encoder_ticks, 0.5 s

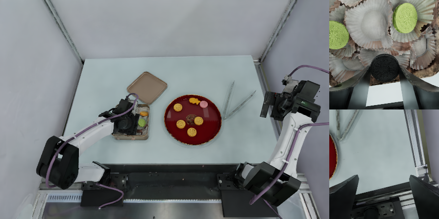R joints -33 65 69 -61 -10 -15, 225 -424 229, 55 -15 -82, -26 -97 0, 85. L joints -26 76 41 -31 -6 -13, 239 203 62, 41 -9 -91, -20 -98 0, 46. Camera -175 0 967, 51 3 -86, 1 -100 -3
1675,2785,2836,1353,1936,1882,85,1750,2914,2512,1699,1982,1902,46

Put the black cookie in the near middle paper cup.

1675,2785,2836,1353,1936,1882,85,1747,2899,2489,1735,1962,1897,35
